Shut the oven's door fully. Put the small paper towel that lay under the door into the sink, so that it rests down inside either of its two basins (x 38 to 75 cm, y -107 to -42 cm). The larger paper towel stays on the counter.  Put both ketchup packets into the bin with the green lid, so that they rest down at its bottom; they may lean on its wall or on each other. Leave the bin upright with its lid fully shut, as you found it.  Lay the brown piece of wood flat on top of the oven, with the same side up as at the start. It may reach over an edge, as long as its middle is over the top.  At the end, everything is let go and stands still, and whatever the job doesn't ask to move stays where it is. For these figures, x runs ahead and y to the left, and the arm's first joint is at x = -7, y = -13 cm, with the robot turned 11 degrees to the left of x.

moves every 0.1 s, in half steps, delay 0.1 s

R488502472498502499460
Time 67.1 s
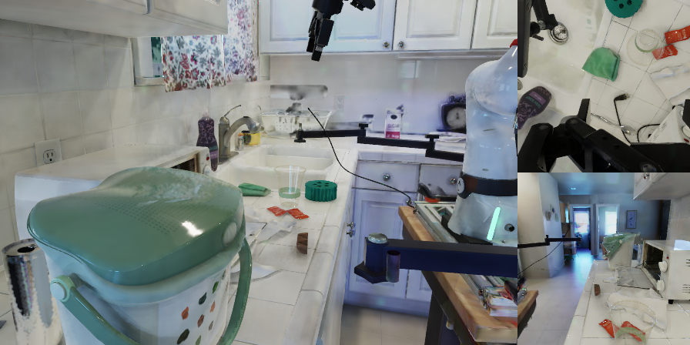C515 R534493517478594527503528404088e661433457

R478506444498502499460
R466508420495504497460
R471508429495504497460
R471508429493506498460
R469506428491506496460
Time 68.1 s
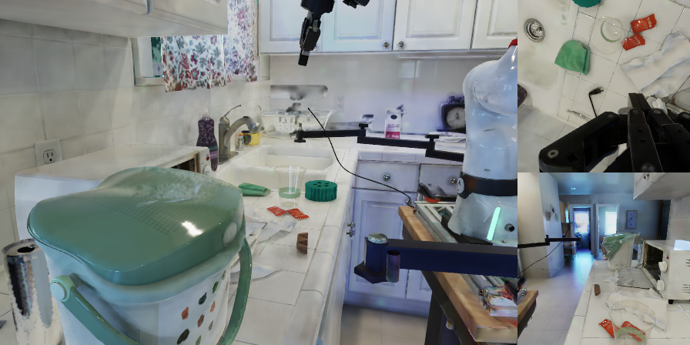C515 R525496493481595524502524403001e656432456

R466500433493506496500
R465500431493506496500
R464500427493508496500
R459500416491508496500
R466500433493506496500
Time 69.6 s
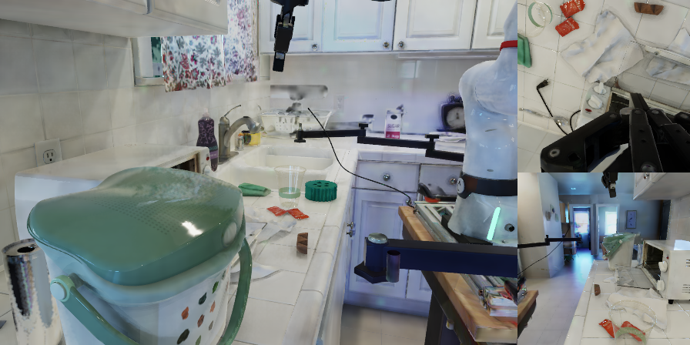C515 R508500453486598516496516401000e637427456

R460500414490506495500
R467500428492506494500
R464500427492506494500
R463502423492506494500
R458502412490508495500
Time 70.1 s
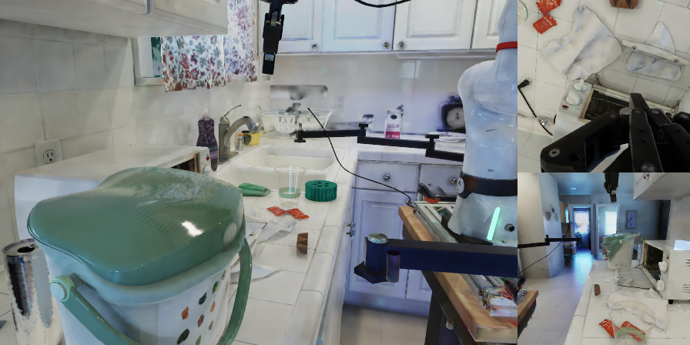C515 R503502440488598513494513401000e629427455

R467500428492506494500
R464500425492506494500
R463500421492506494500
R458500412492508494500
R467500428492506494500
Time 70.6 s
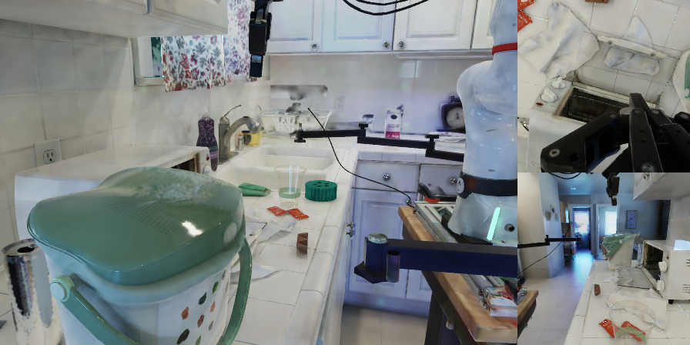C515 R497503426490599510492509401000e619428454

R464500427492506494500
R461500424494506493500
R458500414492506494500
R465500429494506495500
R461500430494506495500
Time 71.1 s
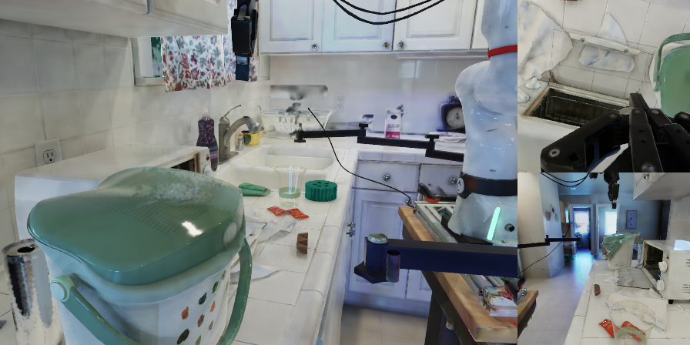C515 R492504411492600506490505401000e609430453

R459500429496506495500
R457500423496506495500
R460500434499506496500
R462500442499506496500
R465498452499506496500
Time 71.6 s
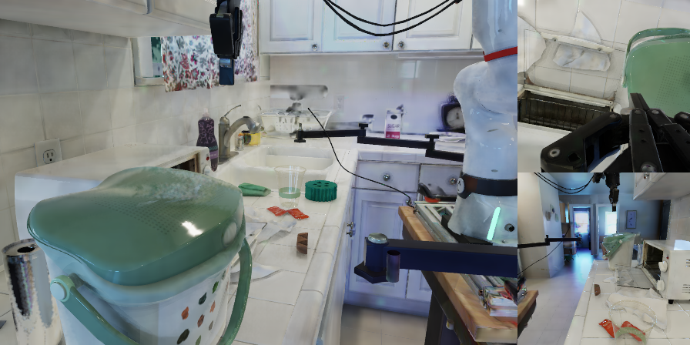C515 R487506398495600502488502401000e598434451

R469496457
R472494462
R477494469
R480494475500504500500
R481494478
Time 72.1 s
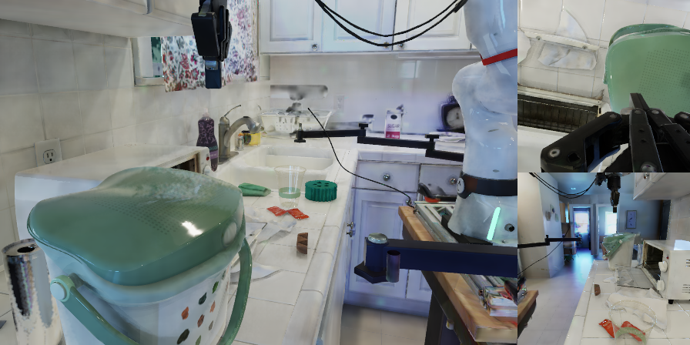C515 R483507390496600501487500401000e591438448

R484494482
R485494484
R485494484501502498500
R488494489
R490494493
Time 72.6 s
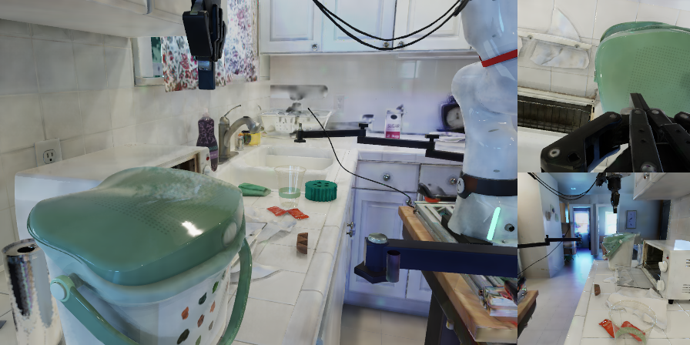C515 R481507386496600500486499401000e588440447

R491494498
R494494500
R494492502
R496492501
R496494499
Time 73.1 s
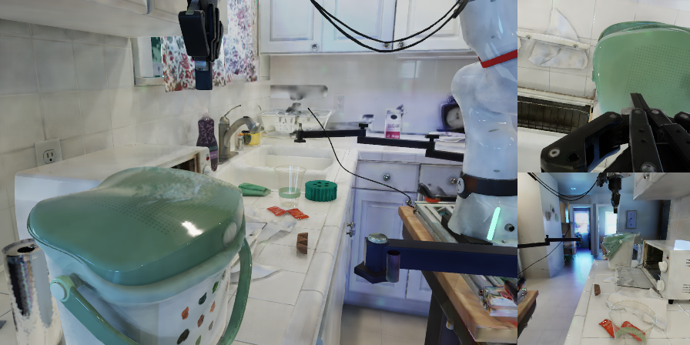C515 R481507386497600500486500401000e587441446

R498496499
hold
hold
hold
hold
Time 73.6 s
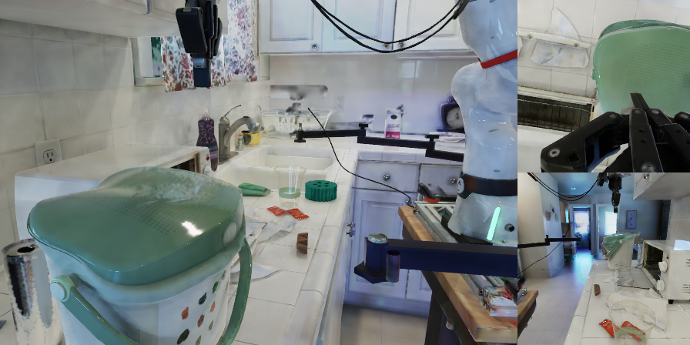C515 R480506386497600501485500401000e586442446

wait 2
R501504502502500501500e504498499
R499514504510494505500e507496496
R500528506520488511500e511496488
R500546508530480516500e518494482
R500560508540470522500e524490476
R499566504548460528500e531488472
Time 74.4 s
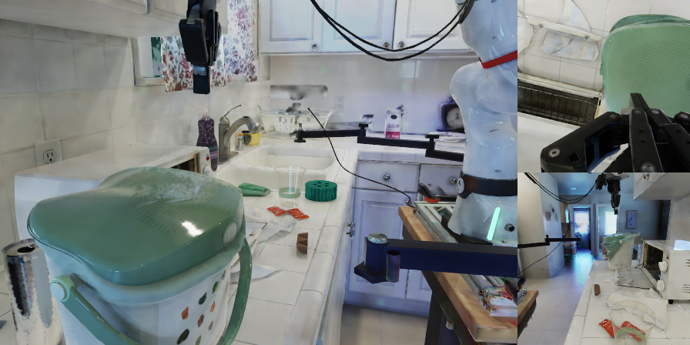C515 R480509387492599512491511401000e586442444

R498564501553450531500e539484470
R502560493556438534500e546482472
R506552486558430533500e553478474
R516544475559420533500e558476479
R527536465560416528500e564472484
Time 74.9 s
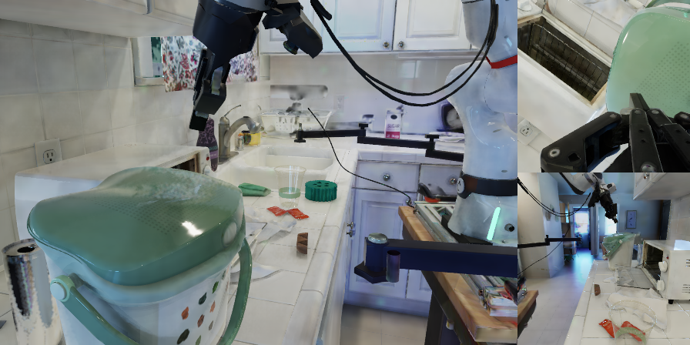C515 R478521383464585539516547413000e590442436

R541532455559412525500e566470491
R553532447556410521500e566470498
R562534442553412516500e563470503
R572538446549418511500e560470507
R576538453543426506500e553472512
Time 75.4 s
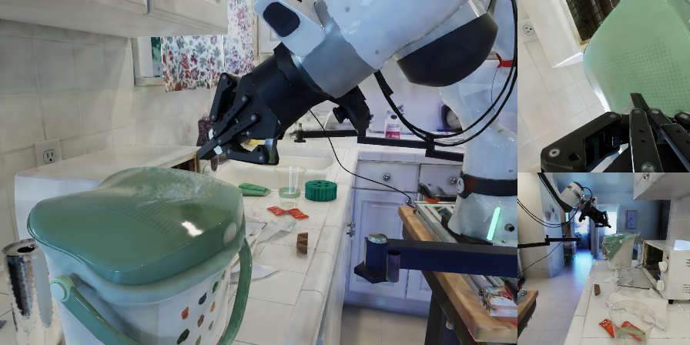C515 R483527368428559537540579453000e598440430

R573536464536436502500e548474515
R565530479529448498500e541476519
R549522496522462496500e533478522
R534512509513476494500e524480524
R521506517507486494500
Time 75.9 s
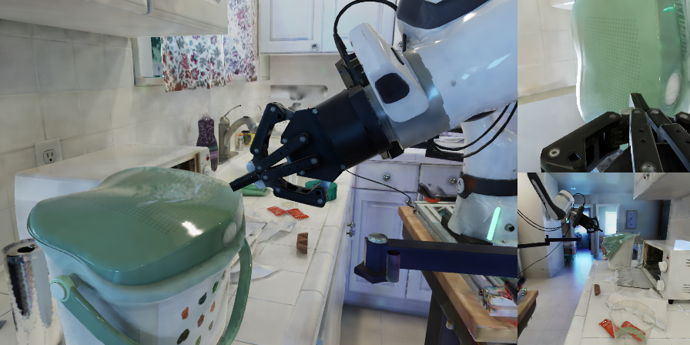C515 R492533358415548522546588485000e603439429

R516504518504490493500
R514504519502492493500
R514506519502492493500
R514506519502494493500
R514504519502494493500
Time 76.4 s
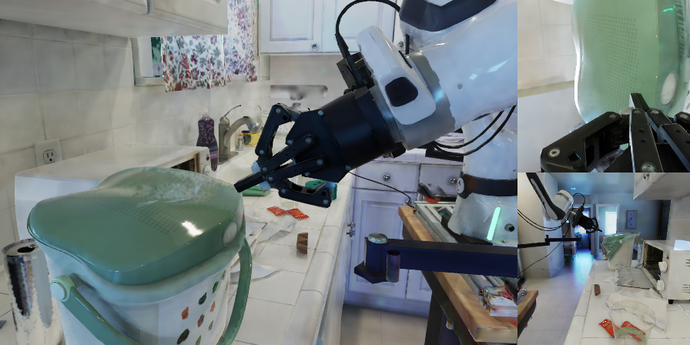C515 R493533358415548520547588488000e604438430

R510500514
R506500507
hold
hold
R497504497
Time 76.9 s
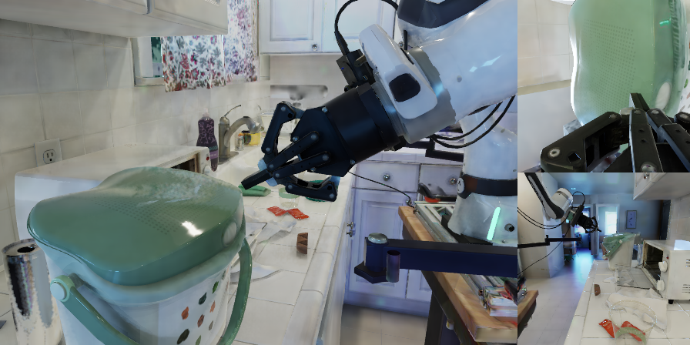C515 R495533360415550518549587490000e606436432

R497504497
R497504497
R497504497
R497504497
R497504497
R499504496
R499504496
R498502494
R498500494
R497500497
hold
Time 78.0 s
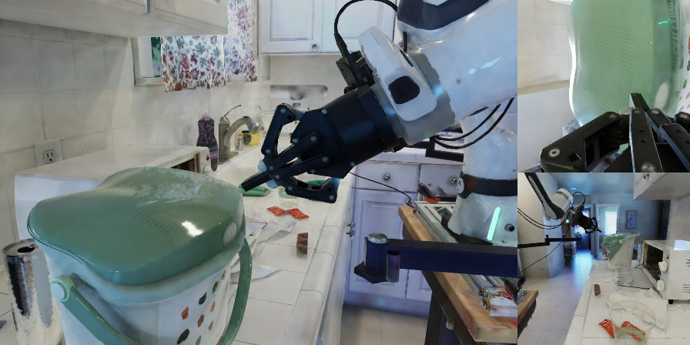C515 R495534360416550518549586490000e605437432

hold
hold
hold
hold
hold
R488510503501502502540
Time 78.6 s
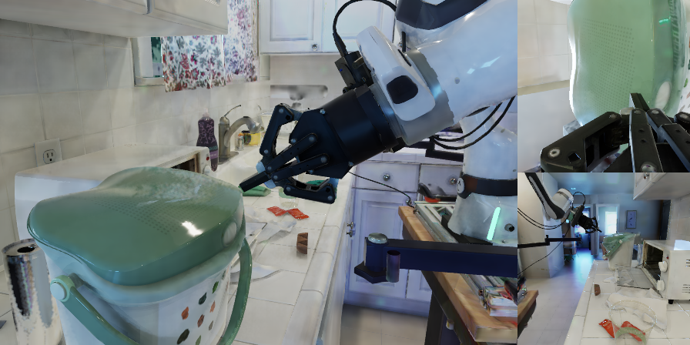C515 R495534360416550518549586489000e605437432

R475520507501502502540
R463528511501500502540
R453534511501500502540
R451528510499498502537
R450522506499498504527
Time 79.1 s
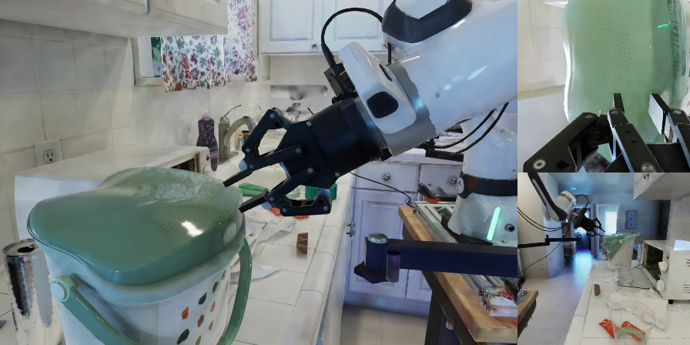C515 R491538362417551520550586490037e602438430

R453512503497498505518
R456506500497498505508
R468500499497496505500
R478496496497496505500
R485486498499496504500
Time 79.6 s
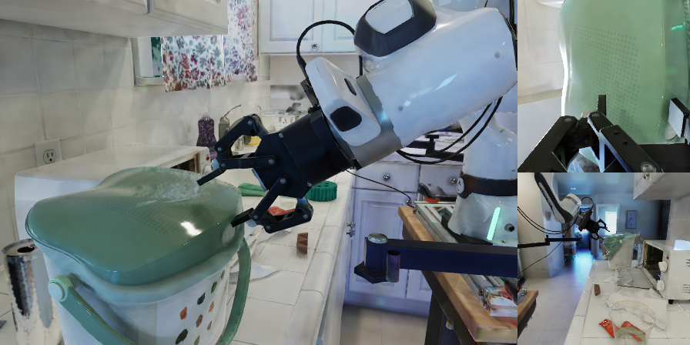C515 R484541364417552520551585489060e599441428

R485478498500496506500
R485466500500496506500
R487456499500496506500
R488448501502496506500
R490440503
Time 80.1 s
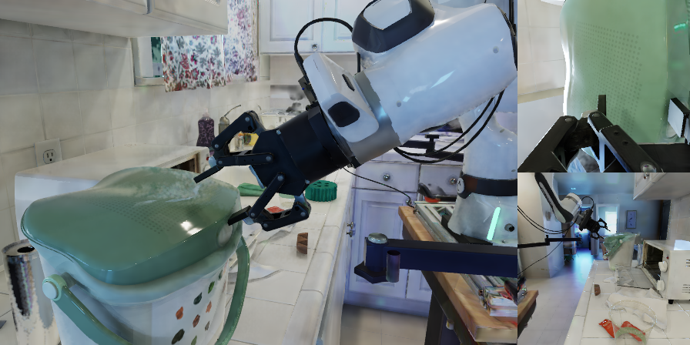C515 R484539363417552520550586488060e599441429

R493432506
R495428510
R495422512
R496418514
R498436513
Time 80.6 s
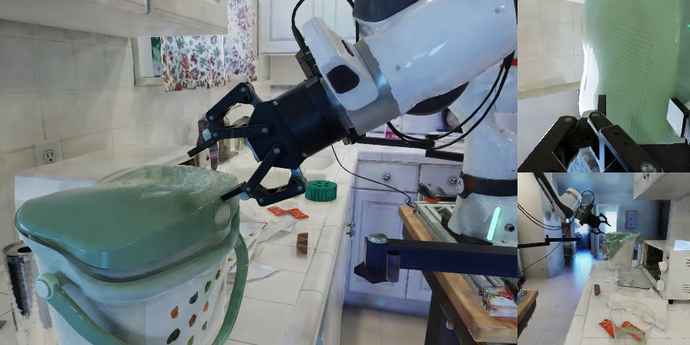C515 R482531362416551518550586489060e600439431

R498454513
R499472513
R501484512
R501486512
R501486512
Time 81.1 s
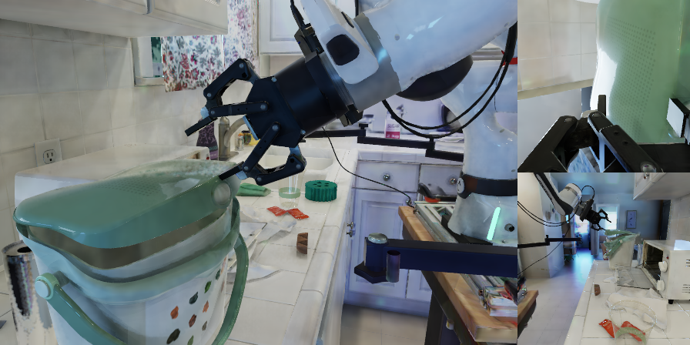C515 R482526362416551518550586489060e602437433

R501486512
R501488512
R503490510
R504496507
R506500505
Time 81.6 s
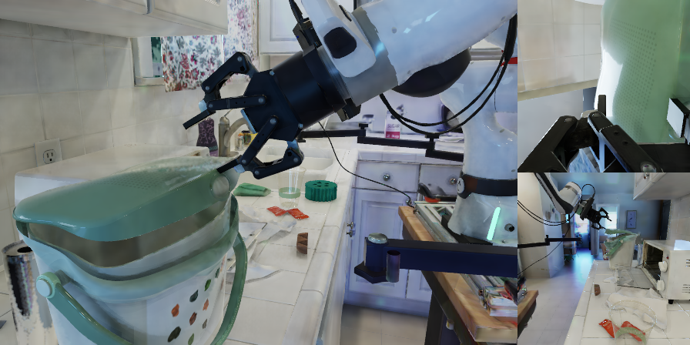C515 R481524363415550518549587490060e602437433

R505502503
hold
hold
hold
hold
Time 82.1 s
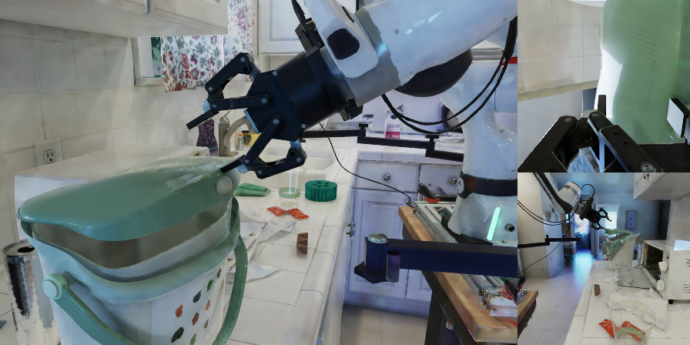C515 R482524364416550519549587490060e603437434

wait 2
R499514498497502497500
R501528498496502493500
R495538504494502481500
R488546508491500469500
R483530505492498473500
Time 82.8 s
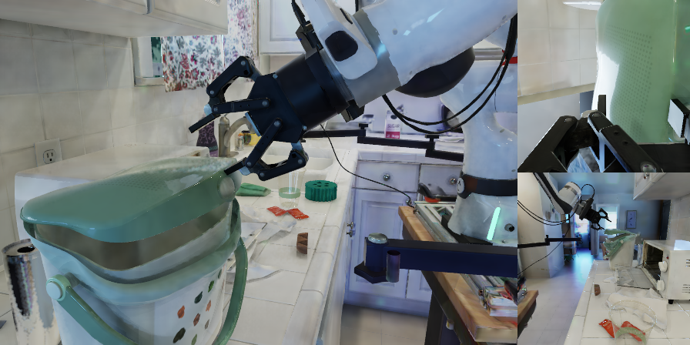C515 R483526365418553520552585489060e603437434

R476508497493496483500
R476476490495496491500
R477452486496494493500
R473430487496494495500
R467414493495496497500
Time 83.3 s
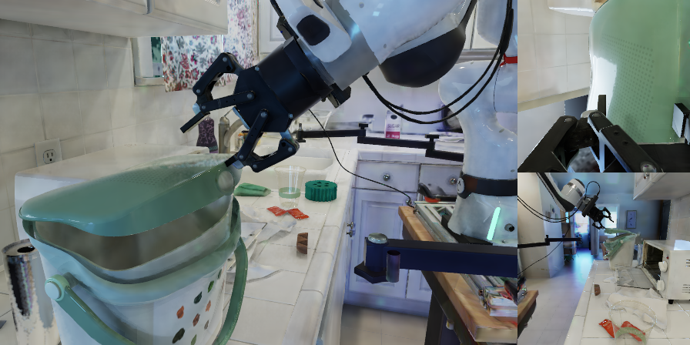C515 R480524367423561520559580487060e602436436

R456410500496496499500
R449414504
R440422507
R434430509
R426436511
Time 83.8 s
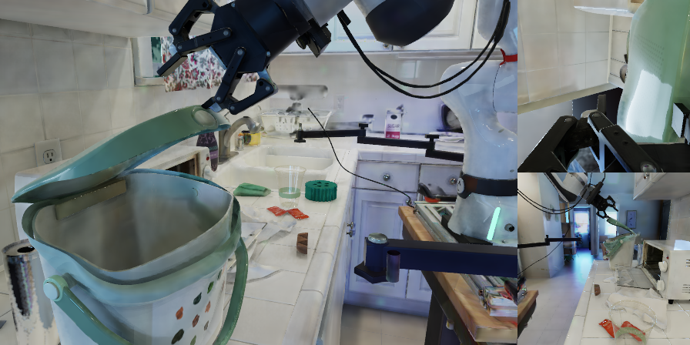C515 R473507370423561518559580487060e604435439

R422440512
R418452511
R421464506
R425476501
R441490492
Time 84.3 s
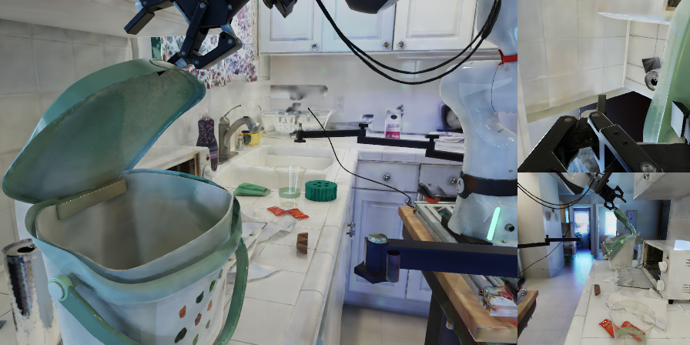C515 R463495375423561519559579486060e601435440

R445496489
R449500488498496499500
R451500487498496499500
R452502487496494499500
R454502486496494499500
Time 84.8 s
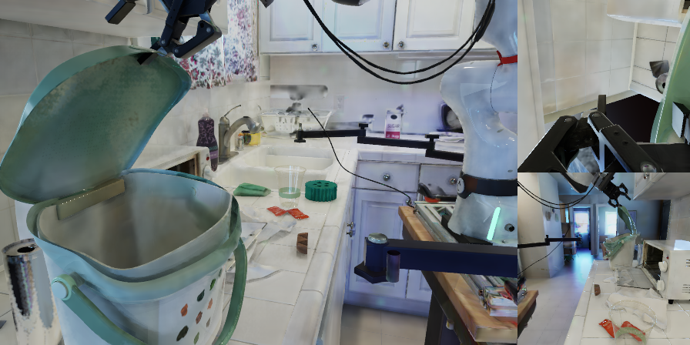C515 R457492378423561520559579487060e599437439

R456502486496494499500
R456502486496494499500
R456504486496494499500
R462506484496494499500
R466506483496496499500
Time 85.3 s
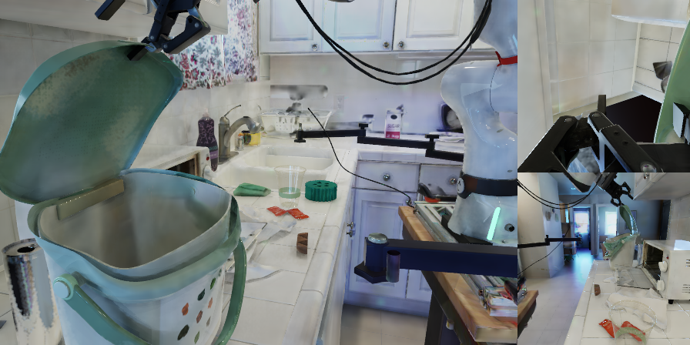C515 R453491379423561520560579487060e597438438

R472508481496496499500
R474510481496496499500
R475510480496494499500
R476510482496494499500
R479510483
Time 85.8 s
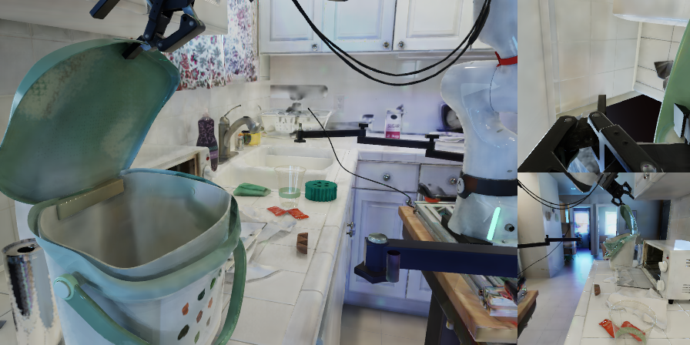C515 R452491378423561519560579487060e596438438

R484508488
R491506492
R498502494
R503498497
R506498500
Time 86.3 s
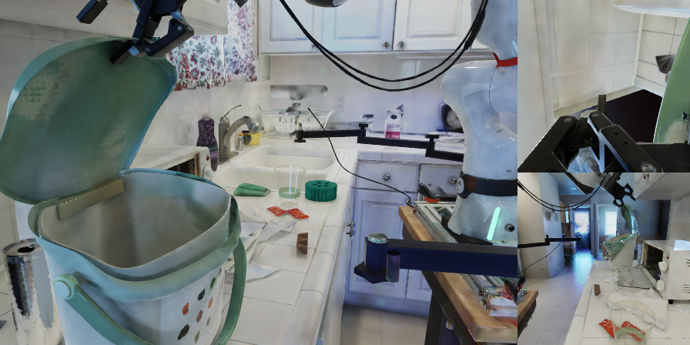C515 R449492376423562517560579487060e593440437

R506498500
R507500502
R505500503
R506500505
R506500505
R506500505
R506500505
R505500503
R505500503
R505500503
R505500503
R505502503
R505502503
R503502503
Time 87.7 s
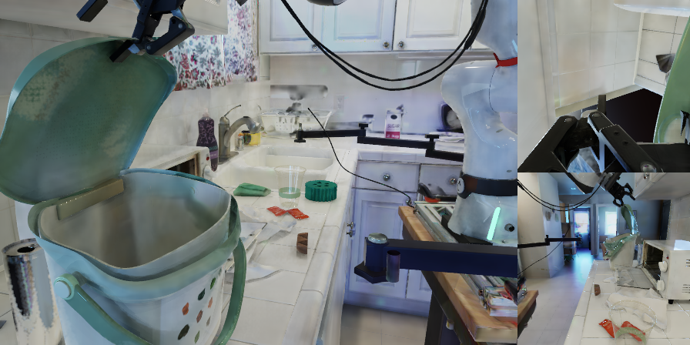C515 R449492376423562516560579487060e593440437

hold
hold
hold
hold
R530502496500502500500
R560504491498504501500
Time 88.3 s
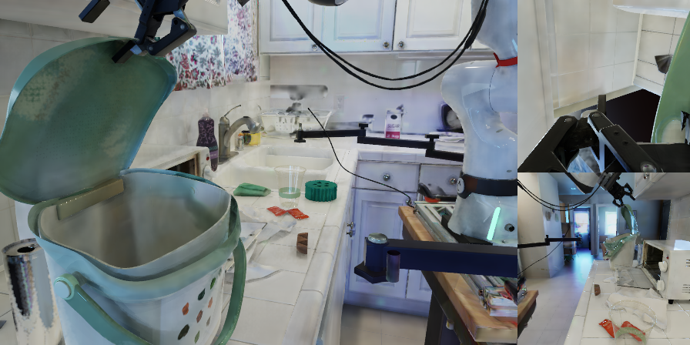C515 R450492377423562517561579487060e594439437

R586506488496506501500
R579502492497508503500
R574512518488518503460
R565526544481528506460
R550528550481528506460
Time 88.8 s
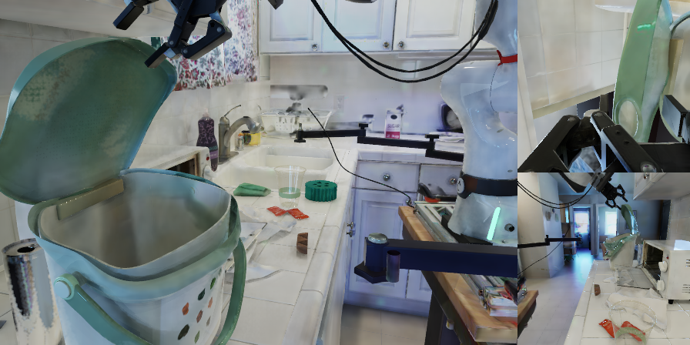C515 R462495374425564516561577481051e600436440

R546534559479532506460
R544538566475536507464
R531528558479530508474
R532530561478532509484
R535534563475536507495
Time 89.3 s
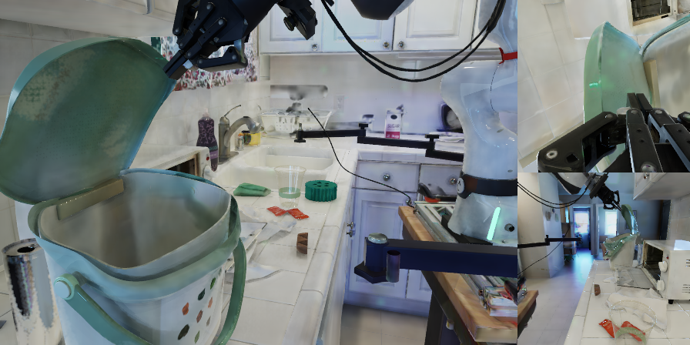C515 R470502384428567521555572459002e606432444

R527526550479528508500
R531530556478530509500
R532534560474534510500
R523526550478528509500
R526530553478530509500
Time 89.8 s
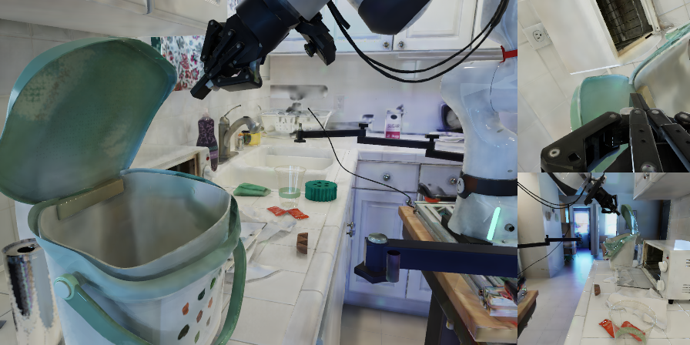C515 R477510393432569525544565439000e610430448

R527534557474532510500
R522528546478528511500
R523534550476530511500
R526538553474532512500
R519530544478526511500
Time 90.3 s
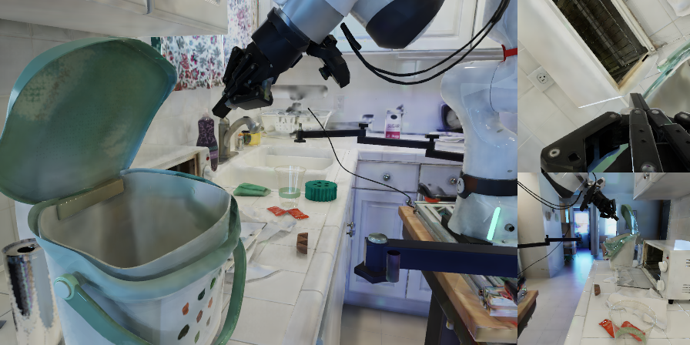C515 R484518403436572529529557423000e614429452

R520536548476528509500
R523540552474532510500
R517532543478528511500
R520536548478530511500
R523540550476532511500
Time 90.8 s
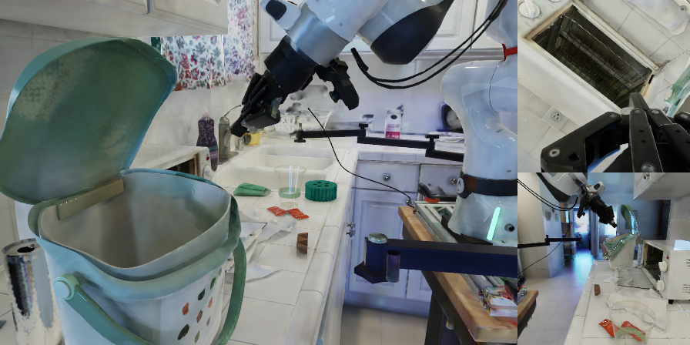C515 R490527412441574531512546412000e616428454

R517534543480526510500
R520538546478530511500
R521542550476532511500
R515536544480528510500
R518540547478530511500
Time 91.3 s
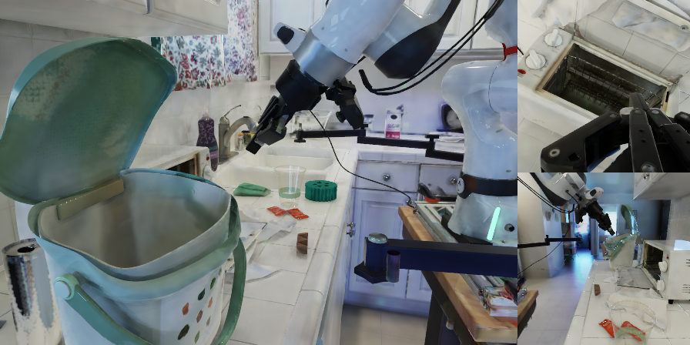C515 R496536421445577533492534406000e618428456

R519544551476534511500
R515536544480528510500
R518542547480530510500
R518546549478534511500
R514538542482530511500
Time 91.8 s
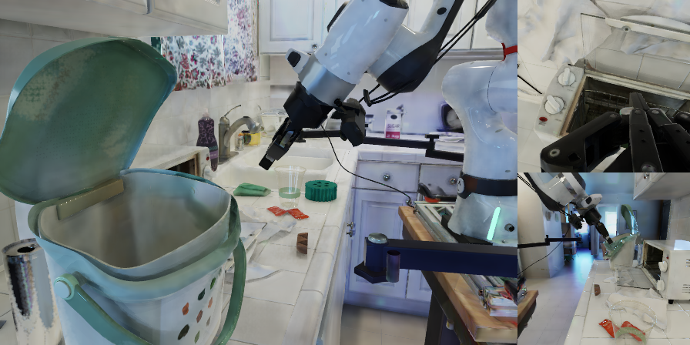C515 R502546430450580534472522407000e618428458

R515544546480532510500
R516550549480534510500
R512542542482530509500
R511552545482530509500
R510562543482532509500
